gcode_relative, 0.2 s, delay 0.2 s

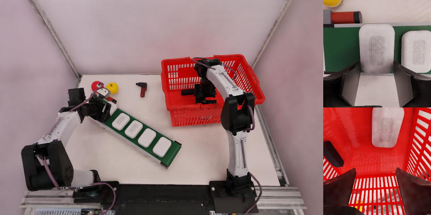R 420 -184 109, 0 -9 -100, -100 5 0, 78. L 351 299 122, 63 -36 -69, -55 -83 -7, 60. Camera -140 -8 872, 56 2 -83, 0 -100 -2

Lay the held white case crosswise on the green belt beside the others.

T1 G91 G1 X-0.9 Y-0.1 Z-6.8 A-0.5 B0.3 C-0.3 S78.0
T2 G91 G1 X-0.8 Y0.6 Z2.0 A0.2 B-0.2 C0.2 S19.0
